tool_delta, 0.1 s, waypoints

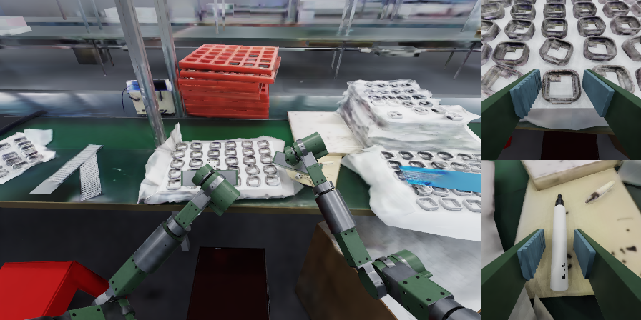R 230 561 666, 34 70 63, 88 0 -47, 36. L -86 522 564, -2 71 71, 100 0 3, 53. Base. Head 0 38. Camera 581, 0 61 79, 100 0 0

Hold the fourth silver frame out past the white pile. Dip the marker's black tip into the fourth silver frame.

R500501500501499499499 L500500500499500500499 B500500500 E500499
